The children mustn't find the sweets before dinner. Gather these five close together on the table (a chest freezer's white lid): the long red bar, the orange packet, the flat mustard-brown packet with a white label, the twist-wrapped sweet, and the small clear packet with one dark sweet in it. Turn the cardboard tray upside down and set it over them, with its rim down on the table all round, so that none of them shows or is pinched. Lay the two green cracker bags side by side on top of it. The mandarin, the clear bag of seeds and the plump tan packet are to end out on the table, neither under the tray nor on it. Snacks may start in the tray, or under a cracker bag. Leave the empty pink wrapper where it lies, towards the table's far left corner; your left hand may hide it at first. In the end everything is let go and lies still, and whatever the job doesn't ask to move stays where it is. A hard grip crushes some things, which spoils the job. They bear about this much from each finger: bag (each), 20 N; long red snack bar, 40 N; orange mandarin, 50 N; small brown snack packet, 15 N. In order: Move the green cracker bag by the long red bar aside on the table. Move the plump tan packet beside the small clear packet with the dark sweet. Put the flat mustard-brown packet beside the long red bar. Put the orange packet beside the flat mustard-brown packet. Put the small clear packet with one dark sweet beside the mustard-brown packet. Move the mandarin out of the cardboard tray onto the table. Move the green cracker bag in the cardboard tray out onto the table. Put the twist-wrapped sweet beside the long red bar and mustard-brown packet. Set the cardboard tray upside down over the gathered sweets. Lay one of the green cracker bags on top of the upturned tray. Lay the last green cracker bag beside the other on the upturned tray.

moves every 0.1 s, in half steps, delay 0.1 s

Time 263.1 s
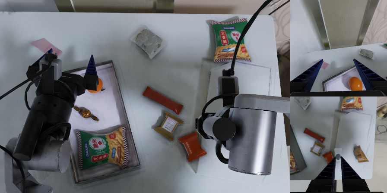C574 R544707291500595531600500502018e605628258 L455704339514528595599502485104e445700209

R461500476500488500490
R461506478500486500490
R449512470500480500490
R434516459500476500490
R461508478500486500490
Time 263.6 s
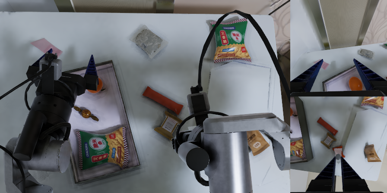C574 R530709283495595530598500518018e597630263 L455704339514528595599502485104e445700209

R467520480500484500490
R457534476500478500490e473534511
R451540468498474502490e467538510
R471544479498484500490
R484546489500492500490
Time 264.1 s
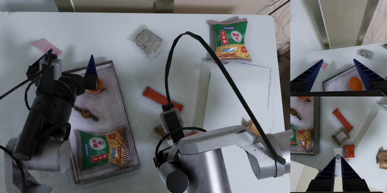C574 R520716277489595529594500535018e590636266 L455704339514528595599502485104e445700209

R488542491500494500490
R490534492
R492526494498496500490
R494522496
R494518498
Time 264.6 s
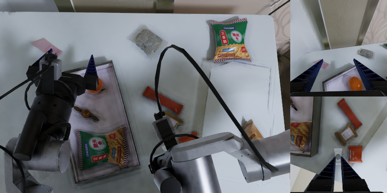C574 R518724275488595529592500539018e587641266 L455704339514528595599502485104e445700209

R494510496
R496510498
R498514500
R498516498
R498514498
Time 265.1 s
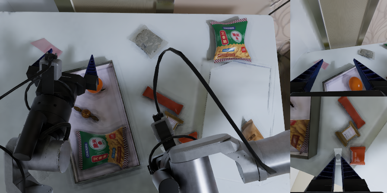C574 R518728275488595528592500540018e586643266 L455704339514528595599502485104e445700209

R498508500500498502519
R498504500500500502519
R500500500500500500514
hold
hold
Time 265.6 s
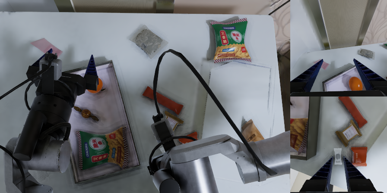C574 R517729275487595528592500540035e587644266 L455704339514528595599502485104e445699210

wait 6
R500474500 L500500500486500501466
R500450500 L500500498470500505466
R519444521506500504500 L500486502472500505479e461482558
R540454534510500504500 L502486502478500503500e450478552
R552460536512502505500 L502494498480500505500
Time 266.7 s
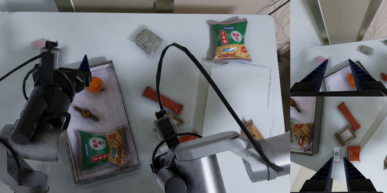C574 R520721277487595530591500541035e590639265 L455705338513546588599501485070e442697218

R531472521508500504500 L506494500488500503500
R535482526508500504500 L504494500488500501500e476482533
R547482532508500506500 L504498496480498501500e472476543
R562480541510502504500 L504496496478498505500
R541486526508502504500 L506496498486500503500
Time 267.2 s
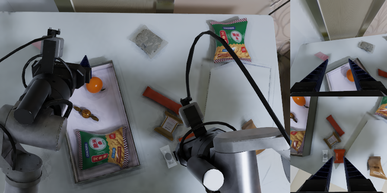C574 R532714285483591538591500541035e604633259 L456704337510560580599501486070e436692228

R539490526508502504500 L504498496486498501500
R549490532508500504500 L504502492480496501500
R562488541510502504500 L510496494480496501500
R543492528506502504500 L506498496486496501500
R545492528506502502500 L508500494486496501500e493476532
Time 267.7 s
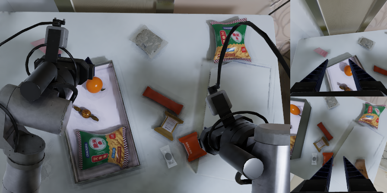C574 R544711293480587544591500541035e616628249 L457704336507571570599501489070e437688238

R552490536508500504500 L509504488480496501500e492472536
R564490543510502504500 L511502488478496503500
R545494528506502502500 L508502492486496501500
R545496528506502502500 L510502492486498501500
R552496536510502504500 L513508485480496501500e499472530
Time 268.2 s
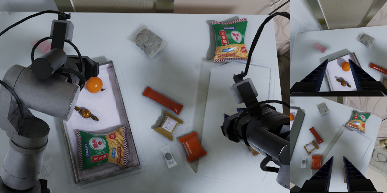C574 R555709301477584550591500541035e623624240 L459705333504581558600500493070e437682246

R568496541510504504500 L519506485478496501500e496466534
R547498526506502502500 L506504490486496503500
R549498528506502502500 L517516483494492502500
R552498534510500504500 L525532469496488500500
R568498541510504504500 L536538464496490500500e499516484
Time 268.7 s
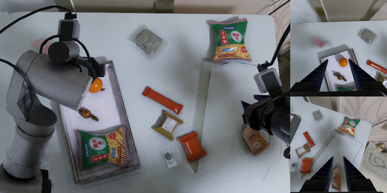C574 R565708309474580555591500542035e627622233 L462706330501587549600500498070e438678250

R547500528508502504500 L523526475498492500500e486504489
R541502524506504502500 L509512488
R537506520506502502500 L502504496
R537504520506502502500 L500500500
R529504515 Le476486505
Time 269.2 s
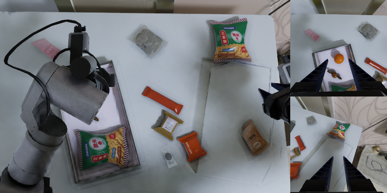C574 R578708317473574562591500541035e629621228 L467712325498588547600500503070e437680248

R523502513504502502500 Le470480507
R520502511
R520504507
R518502507502500500500
R516500509504500502500 Le470478507
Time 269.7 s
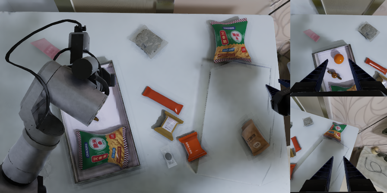C574 R582708320472572563591500541035e630621228 L467712325498588547600500503070e435678249

R518502509 Le466472508
R514502505
R508500502
hold
hold
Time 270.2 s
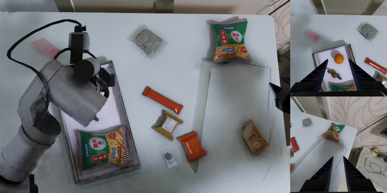C574 R584709321471571564591500541035e630621227 L467712325498588547600500503070e431675250

hold
hold
hold
hold
hold
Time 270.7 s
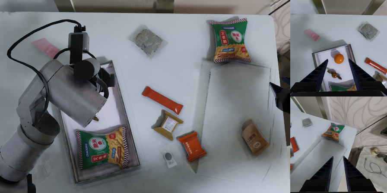C574 R584709321471571564591500540035e630621227 L467712325498588547600500503070e431675250

hold
L502530496
L504560492500498500500
L503554488
L500540494
L500540500e486498493
L498540496e486496495
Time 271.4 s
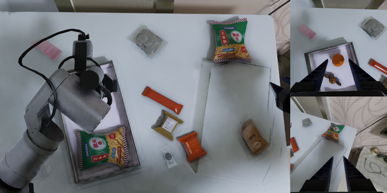C574 R585709321471571564591500540035e630621227 L468721324499588548600499504070e430678247

L494528498
L498514498500498500492
L498508498500498500492
L500504498500500500484
L500502500500500500484
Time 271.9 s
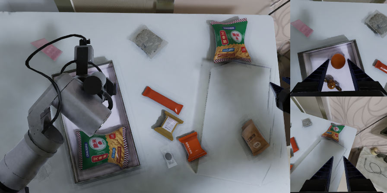C574 R585709321471571564591500540035e630621227 L468726324498588547600500505061e429678246

L500502500498500500484
L500502500500500500484
L498500500500500500484
L500500498500500500484
L500500500500500500484
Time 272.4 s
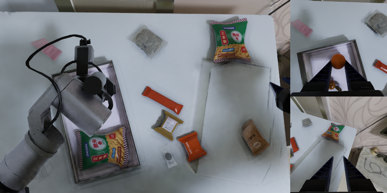C574 R585709321471571564591500540035e630621227 L468726324498588547600500505038e429678246

L500500500500500500492
L500500500500500500492
L498480500500500500492
L500460500
L500432504
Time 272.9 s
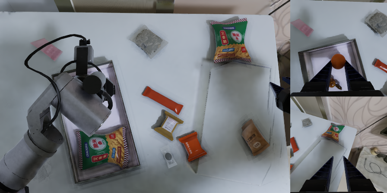C574 R585709321471571564591500540035e630621227 L468724323498588547600500505038e428677246

L502418502e486454535
L500444506e487464525
L500478506
hold
hold
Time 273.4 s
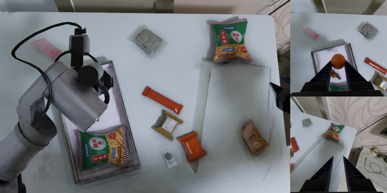C574 R585709321471571564591500540035e630621227 L468713324498588547600499505038e427671251

hold
L495496528
L489490558
L485484573
L490490548e505466526
L490504548e507470522
L485516559500502502490
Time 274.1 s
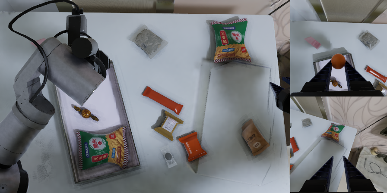C574 R585709321471571564591500540035e630621227 L465711336499588547600499504038e430666256

L485520569
L490516546
L493526530
L495536526
L495538522
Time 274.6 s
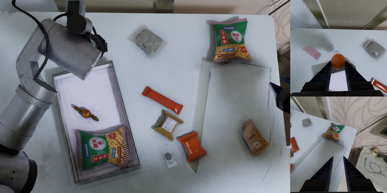C574 R585709321471571564591500540035e630621227 L463716348499588547600500503038e435662261

L493530518
L495524516
L495518514
L498514510
L498508506
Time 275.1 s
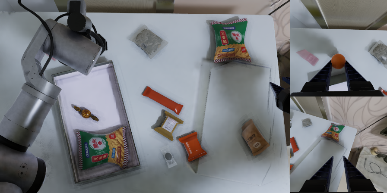C574 R585709321471571564591500540035e630621227 L462723352498588547600500503038e438662262

L500510504
L500512504
L500514502
L500514500
L500508500500500500529
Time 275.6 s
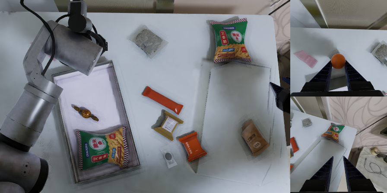C574 R585709321471571564591500540035e630621227 L462726353498588547600500504038e439663262

L500504500500500500529
L498500500500500500520
hold
hold
hold
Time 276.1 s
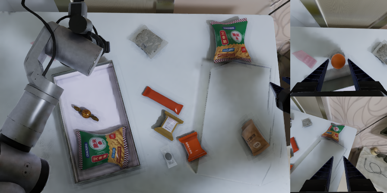C574 R585709321471571564591500540035e630621227 L462727353498588547600500504065e439663262

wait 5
L500468500
L500434500
L507436484500486500517
L510462458496474500517
L512484449492468500510
L510488452492464498500
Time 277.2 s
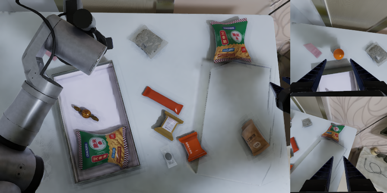C574 R585709321471571564591500540035e630621227 L462716347492590544598500517082e438661262

L512490453492464498500
L512488449494464498500
L513488443494464498500
L513490441494464496500
L513492439494464496500
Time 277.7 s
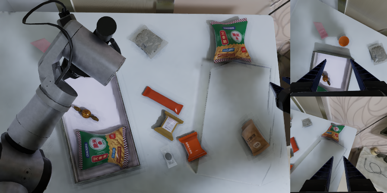C574 R585709321471571564591500540035e630621227 L464714334482592534588500547082e440663262

L513492435492464496500e465458510
L509490434494464498500
L505488438496464500500
L511492432494466496500
L507490436496466496500
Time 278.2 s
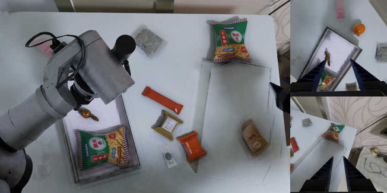C574 R585709321471571564591500540035e630621227 L468712315477596519564500577082e434655263

L509492436496464496500
L511494436496464496500
L509494438498464494500
L509496438498466494500
L509498442498466494500
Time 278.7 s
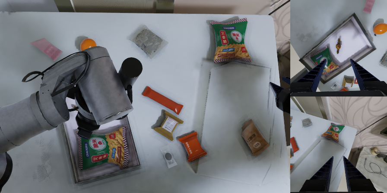C574 R585709321471571564591500540035e630621227 L471710298478597508534500594082e428649263

L509500446498466494500
L503500468498480496500e484478497
L503500474498480496500e484474499
L503498474500472496500
L505500474500478496500
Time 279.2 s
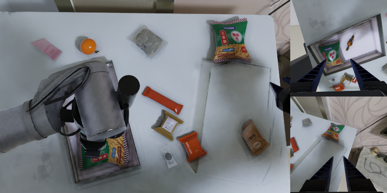C574 R585709321471571564591500540035e630621227 L472710288482598501508500600082e423645262

L505504478500486496500
L505504480500490496500e486468499
L505504482500490498500e488458501
L498500490502492500500
L503504486500494498500
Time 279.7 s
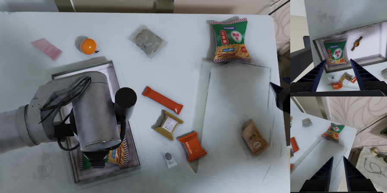C574 R585709321471571564591500540035e630621227 L473711283485599499495500600082e421641261

L503504486500492498500
L503504486500492498500e494470502
L502500492e496468502
hold
hold
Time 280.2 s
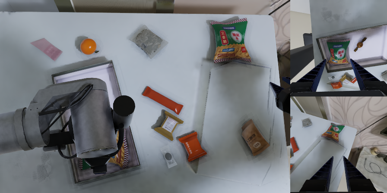C574 R585709321471571564591500540035e630621227 L474711280486599498490500599082e419638261

hold
L490528498
L478556495
L474556491
L488546495
L498546500
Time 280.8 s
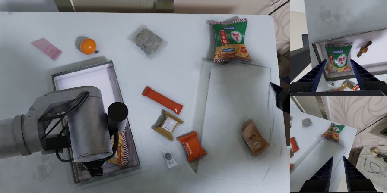C574 R585709321471571564591500540035e630621227 L471720279486599499490500599082e417641259

L500540498
L498526498e504504502
L498512500500500500495e504496502
L498504502500498502495
L500500502500498502490
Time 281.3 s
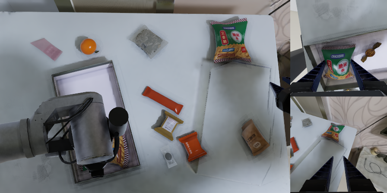C574 R585709321471571564591500540035e630621227 L470727279486599498490500599080e417644259

L500500502500500500490
L498500502500500500490
L498500502500500500490
L500500500500500500490
L500500500500500500490
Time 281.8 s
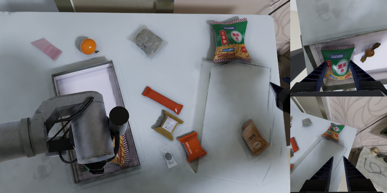C574 R585709321471571564591500540035e630621227 L470727279486599498490500599069e417643259

L500500500500500500495
L500500500500500500495
L500480500500500500495
L500460500500500500505
L500434504
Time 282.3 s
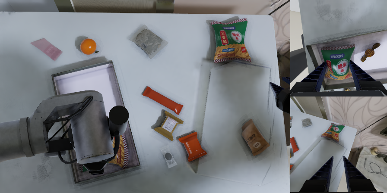C574 R585709321471571564591500540035e630621227 L470726278486599497489501599069e417643259

L500420502
L502446506
L502482504
hold
hold
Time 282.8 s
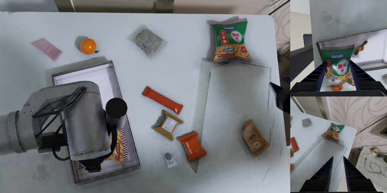C574 R585709321471571564591500540035e630621227 L470713279486599498489500599069e416636259

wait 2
L472494509
L443490519
L433488525
L457492516
L455496516
L443500519
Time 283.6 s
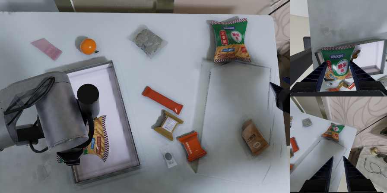C574 R585709321471571564591500540035e630621227 L459711282486599498490500599069e410633254

L429502525
L453502518
L453504518
L443506521
L429508523
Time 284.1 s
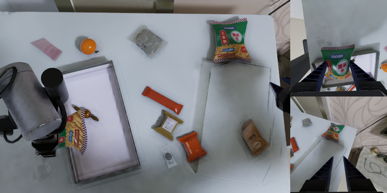C574 R585709321471571564591500540035e630621227 L444712288486599498491500600069e403630247

L453506516
L455512516
L445518521
L429520523
L451514516
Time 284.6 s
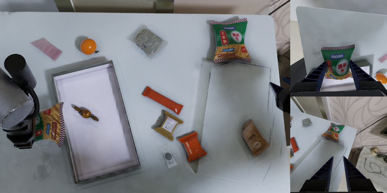C574 R585709321471571564591500540035e630621227 L430714292486599498491500600069e400630243

L465524510
L471534511
L470536507
L478526507
L482522507
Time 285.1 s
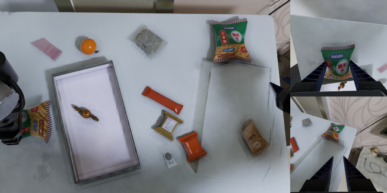C574 R585709321471571564591500540035e630621227 L421720295486599498490500599069e399631241

L486518505
L488514503
L492510504
L496512504
L498514502
